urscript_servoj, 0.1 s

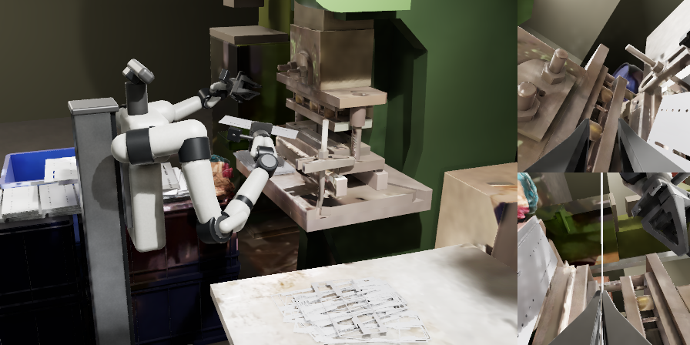R joints -7 21 -26 -129 -37 -28 -40, 408 127 350, 23 97 -1, 18 -4 98, 1. L joints 2 63 30 -117 46 -31 -60, 456 231 468, 40 -92 4, -50 -26 -83, 24. Camera -335 -1691 915, 36 87 -34, 92 -38 0
servoj([-0.1145, 0.3589, -0.4546, -2.2532, -0.6525, -0.4812, -0.6899]) # right
rq_move(252) # right
servoj([0.0355, 1.1015, 0.5201, -2.0374, 0.7970, -0.5391, -1.0483]) # left
rq_move(188) # left

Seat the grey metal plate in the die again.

servoj([-0.1416, 0.4062, -0.4099, -2.2479, -0.4026, -0.4979, -0.7801]) # right
rq_move(255) # right
servoj([-0.1083, 1.0883, 0.3672, -1.9516, 0.8094, -0.6729, -1.1864]) # left
